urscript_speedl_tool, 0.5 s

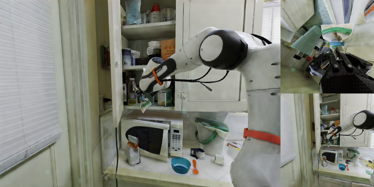R -3 114 996, -29 63 72, -64 43 -64, 23. Camera 560, 0 10 99, 100 1 0

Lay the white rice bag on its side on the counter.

speedl(in_tool([0.159, 0.042, -0.190, -0.07, 0.29, 0.18]), a=5)
rq_move(254)
